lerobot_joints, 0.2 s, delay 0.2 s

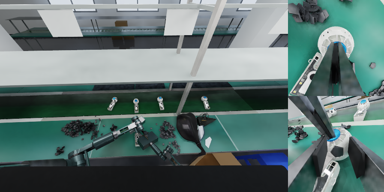R joints -99 101 73 -58 -47 -24 42, 483 33 52, 77 58 -25, 52 -81 -28, 29. L joints -104 -105 148 -65 8 79 -101, 503 60 66, 24 1 -97, 63 -77 14, 0. Torso joints 225. Base. Camera 106 -1 894, 69 0 -72, -1 -100 0
{"right_j1.pos": -98.6, "right_j2.pos": 101.4, "right_j3.pos": 73.5, "right_j4.pos": -58.3, "right_j5.pos": -47.2, "right_j6.pos": -23.8, "right_j7.pos": 41.9, "right_grip.pos": 37, "left_j1.pos": -104.0, "left_j2.pos": -105.0, "left_j3.pos": 148.5, "left_j4.pos": -65.1, "left_j5.pos": 8.2, "left_j6.pos": 78.8, "left_j7.pos": -101.1, "left_grip.pos": 0, "t1.pos": 224.9, "forward.pos": 0.0, "left.pos": 0.0, "turn_left.pos": 0.0}

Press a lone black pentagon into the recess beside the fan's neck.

{"right_j1.pos": -102.5, "right_j2.pos": 96.9, "right_j3.pos": 68.6, "right_j4.pos": -66.7, "right_j5.pos": -44.0, "right_j6.pos": -19.6, "right_j7.pos": 43.9, "right_grip.pos": 36, "left_j1.pos": -104.3, "left_j2.pos": -105.4, "left_j3.pos": 148.3, "left_j4.pos": -64.3, "left_j5.pos": 7.9, "left_j6.pos": 79.1, "left_j7.pos": -101.0, "left_grip.pos": 0, "t1.pos": 224.9, "forward.pos": 0.0, "left.pos": 0.0, "turn_left.pos": 0.0}
